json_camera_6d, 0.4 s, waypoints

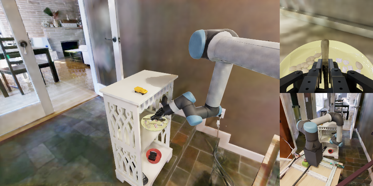R 95 173 949, -73 52 44, 24 -41 88, 9. Camera 278, -4 -91 -42
{"arm": {"position": [0.095, 0.173, 0.949], "rotation": [-0.636, -0.750, -0.182, 0.237, -0.415, 0.879], "gripper": 0.009}}

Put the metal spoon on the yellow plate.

{"arm": {"position": [0.095, 0.177, 0.950], "rotation": [-0.633, -0.753, -0.177, 0.247, -0.414, 0.876], "gripper": 0.000}}
